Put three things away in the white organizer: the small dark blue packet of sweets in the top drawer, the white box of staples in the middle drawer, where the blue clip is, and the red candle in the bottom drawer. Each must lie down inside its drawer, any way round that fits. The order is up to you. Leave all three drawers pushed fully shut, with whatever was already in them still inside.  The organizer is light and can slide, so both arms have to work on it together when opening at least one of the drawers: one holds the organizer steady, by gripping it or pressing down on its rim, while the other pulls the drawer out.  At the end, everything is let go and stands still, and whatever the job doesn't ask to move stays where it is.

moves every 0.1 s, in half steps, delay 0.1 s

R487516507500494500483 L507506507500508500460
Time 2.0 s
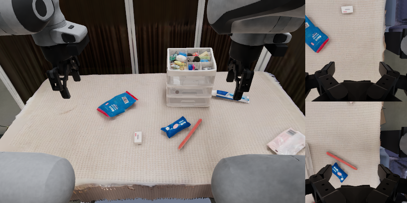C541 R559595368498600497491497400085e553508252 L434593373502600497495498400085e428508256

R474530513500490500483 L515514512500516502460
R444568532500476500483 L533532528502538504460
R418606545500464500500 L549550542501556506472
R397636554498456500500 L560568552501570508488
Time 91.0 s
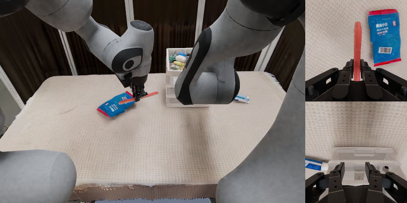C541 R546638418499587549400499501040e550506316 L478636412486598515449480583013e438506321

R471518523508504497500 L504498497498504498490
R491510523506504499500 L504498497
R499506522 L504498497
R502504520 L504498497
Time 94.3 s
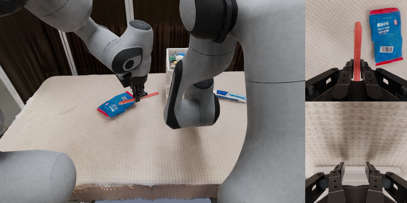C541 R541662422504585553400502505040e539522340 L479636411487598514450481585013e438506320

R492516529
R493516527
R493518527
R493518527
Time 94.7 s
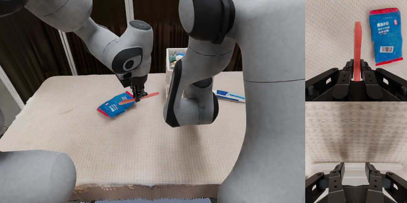C541 R541662425504584554400502505040e539523341 L479636411487598514450481585013e438506320

R493518527502496504500
R493518521
R494518515
R495518511
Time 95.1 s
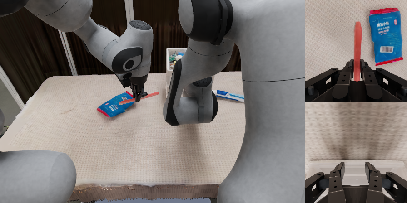C541 R541662427504584555400501505040e539525342 L479636411487598514450481585013e438506320

R493516509
R495514509
R495510507
R496504503
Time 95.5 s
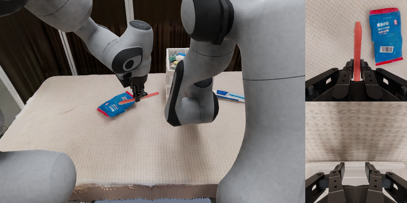C541 R540664428502584554400500504040e540526344 L479636411487598514450481584013e438506320

R496500502
R496498500
R498496498
R500496498
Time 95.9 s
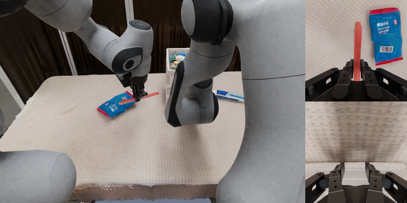C541 R540664429502584554400500503040e540527345 L479636411487598514450481584013e438506320

R500496498
R500496498
R500496498
R500496498
R500496498
R500496498
R500496498498500500521
R500496498500500500521
R500496498498500500521
R500496498500500500509
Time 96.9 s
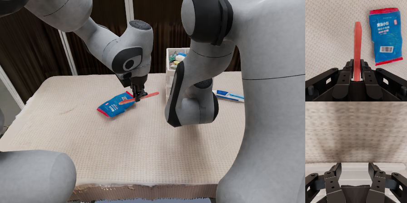C541 R540664429502584554400500503051e540527345 L479636411487598514450481584013e438506320

R500496498500500500507
R500494500500500500507
R500496500500500500507
R500496500500500500508
R500496500500500500508
R500496500500500500508
R500496500500500500508
R500496500500500500508
R500496500500500500508
R500496486498500500508
R499496472498500500508
R497496441494500499508
R496496413490500499508
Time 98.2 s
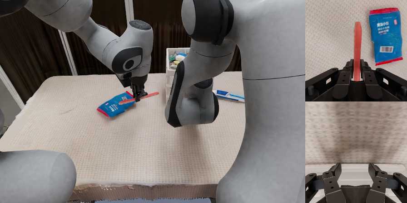C541 R540664428501584554400500503053e540526344 L479636411487598514450481584013e438506320

R495494393488502501508
R494492382486502500507
R496492385488502501507
R495492393488502499507
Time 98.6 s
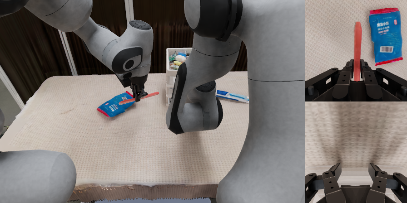C541 R539664414501588548400499503053e541521339 L479636411487598514450481584013e438506320

R496494415490502499507
R496494433492502499507
R498498453494502499507
R498500464496502500507
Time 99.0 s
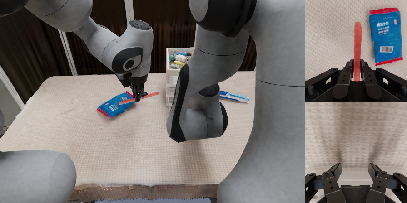C541 R539664402501590544400499503053e541517334 L479636411487598514450481584013e438506320

R499502478498502498507
R498502486498502498507
R499502492498502498507
R498502496500502498507
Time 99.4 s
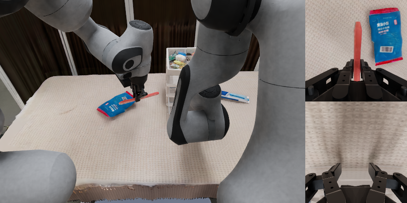C541 R539663398500590543400499503053e541516333 L479636411487598514450481584013e438506320

R498502496500502498507
R498502496500502498507
R500500496500502498507
R502500498500500498507
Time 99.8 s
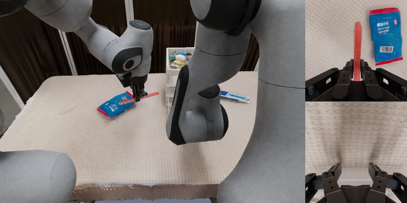C541 R538663398501590543400499504053e541516332 L479636411487598514450481584013e438506320

R504500500500500498507
R504500500500500498507
R504500500500500500507
R504500500500500500507
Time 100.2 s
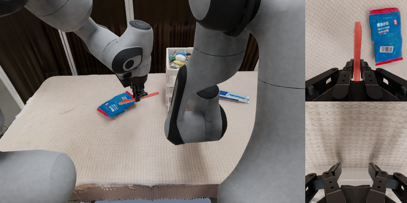C541 R538663398502590543400500504053e541516332 L479636411487598514450481584013e438506320

R504500500500500500507
R504500502500500500496 L516502500
L534502500
R503500492 L576506501498500504490
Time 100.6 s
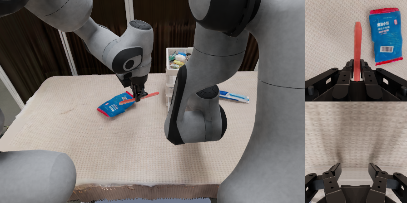C541 R538663398502590543400500504052e540516332 L479636411487598514450481584013e439506321

R502500482 L615512502495502505490
R502502468 L648518506493502505490
R501506460 L666526510493502505490
R499506460 L668532514493502505490
